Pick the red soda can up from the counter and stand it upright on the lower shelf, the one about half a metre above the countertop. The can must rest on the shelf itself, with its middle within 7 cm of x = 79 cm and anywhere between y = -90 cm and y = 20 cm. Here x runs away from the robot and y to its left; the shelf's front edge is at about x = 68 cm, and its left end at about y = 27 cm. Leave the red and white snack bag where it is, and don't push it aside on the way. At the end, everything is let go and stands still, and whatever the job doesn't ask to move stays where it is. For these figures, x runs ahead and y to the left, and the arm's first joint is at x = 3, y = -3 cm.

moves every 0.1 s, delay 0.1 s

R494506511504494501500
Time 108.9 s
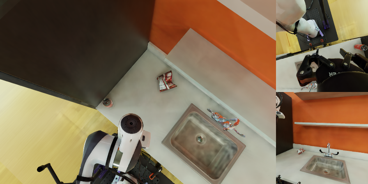C580 R487721220491594466443523579088e462639130

R487512522508487503500
R481518531512482504500
R478522534514479506500
R478523533515477506500
R479523532515477506500
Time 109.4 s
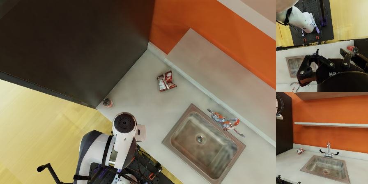C580 R483725229493597476430512570088e463639130

R480522531516477506500
R480522530516477507500
R481521529516477507500
R482521528516477506500
R482521528516477506500
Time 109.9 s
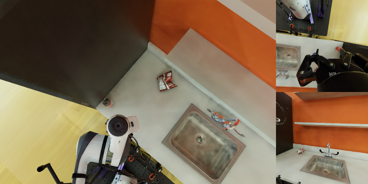C580 R475732242490599493412495547088e466638130

R483521528516476506500
R483521527516476506500
R484521527516476506500
R484521527516476506500
R485522526516476505500
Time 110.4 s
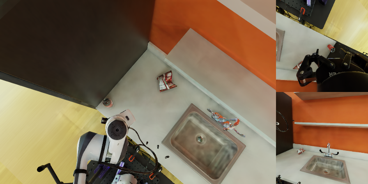C580 R468740253483598511403482514088e471636134

R485523527516476504500
R485524527515476504500
R485525527515476503500
R485526528515476503500
R485528528515476502500
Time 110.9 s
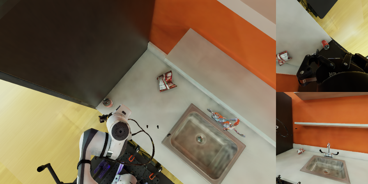C580 R462748263474594523404478480088e476634143

R485529528515476501500
R485531529515476500500
R485532532516475499500
R485535534515476499500
R487537533515477498500
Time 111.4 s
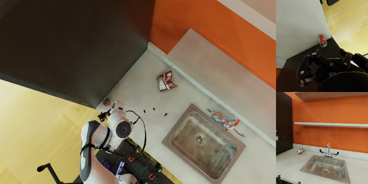C580 R456759271465588531415484449088e480634158

R491531528511483498500
R494529524509486497500
R496525521508489497500
R497522518508490498500
R497519516507492498500
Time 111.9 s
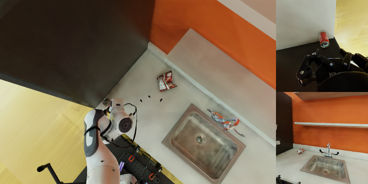C580 R453770278461586533426492433088e480637173

R498516513506493498500
R499512511505495498500
R499510509505496498500
R499509508504497499500
R499509507504497499500
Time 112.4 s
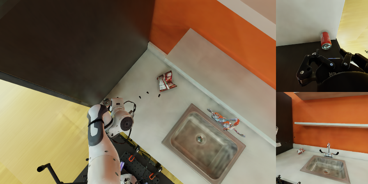C580 R452775280459585534431496428088e480639180

R499509507504497498500
R500507507503497498500
R500504506503498499500
R500502506
R500500505
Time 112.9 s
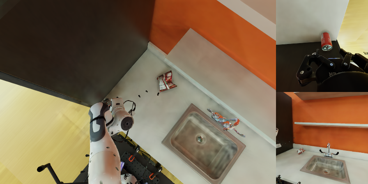C580 R452778280459584535433498425088e480641183

R501499505
R501498505
R501499504
R501500503
hold
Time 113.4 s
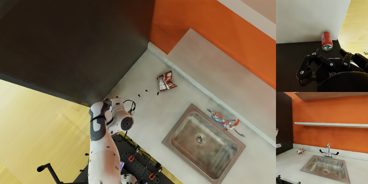C580 R452778281459584536434500425088e480641183

hold
hold
hold
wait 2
R498508501
R496518502
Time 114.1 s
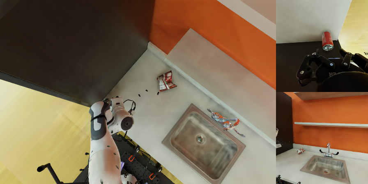C580 R452778282459584536434500425088e480641184

R494527504
R493532506
R495527507
R495524508499499499500
R495519509
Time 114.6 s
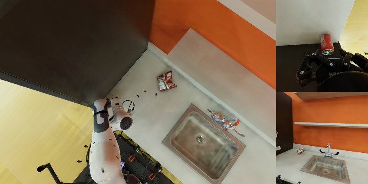C580 R450786282459584536434499425088e480645191

R495516508
R496511506
R496510505
R497508504
R496508504500499500500
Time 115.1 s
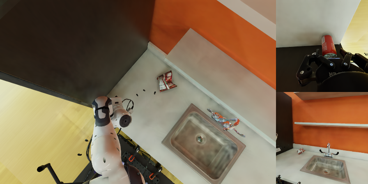C580 R449791284459584535434499425088e480648196

R497508503
R496508503
R496508503
R497506503
R498504502
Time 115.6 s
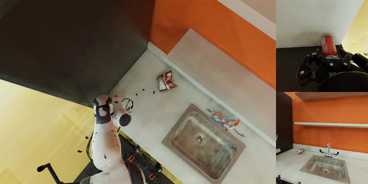C580 R448794285458584535434499425088e480650199

R499502501
hold
hold
hold
R499500500501499499460
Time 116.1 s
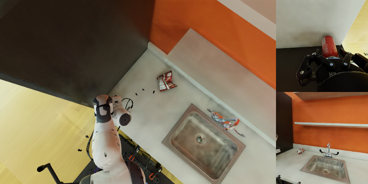C580 R447795285458584535434499424088e480651200

R499500500501499499460
R500500500500500499460
R501500500500500499460
R501500500500500500460
R501500500500500500460
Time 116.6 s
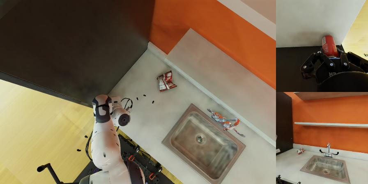C580 R447795285459584535435500424058e479651200

R501500500500500500460
R501500500500500500460
hold
hold
hold
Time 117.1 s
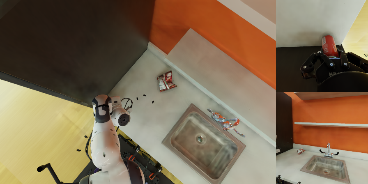C580 R447795285459584535435500424058e479650199

hold
R502488499
R503475499
R508453499499502501490
R512432497500503501490
R519417493500506502490
R515431488500505502490
R520431483500507502490
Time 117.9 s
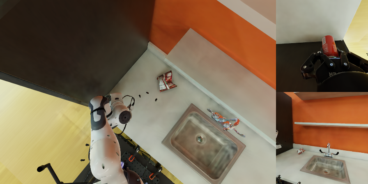C580 R452781289461584537432501427058e480645191

R527433481499510502490
R535429482499513501490
R541425483499516501490
R545423483499518501490
R547425482499519501490
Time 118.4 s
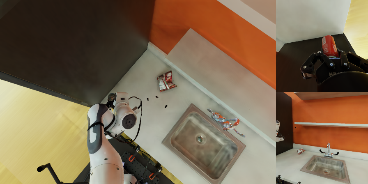C580 R463758289467584543421501438058e481637171

R549427482498520501490
R551431483498522501490
R552433484498523500490
R553436485498523500490
R553438486498524499490
